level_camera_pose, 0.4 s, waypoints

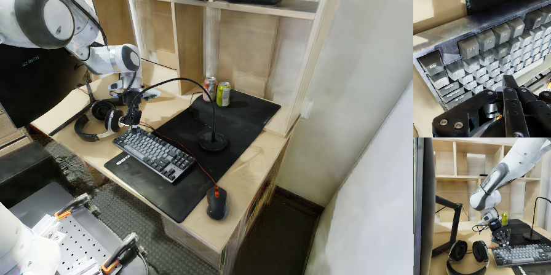R -298 561 694, 5 76 -64, 62 -53 -58, 0. Camera 628, 0 65 76, 100 0 0
R426640423505576436562447442000

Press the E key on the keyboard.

R426642425506577436559446441000
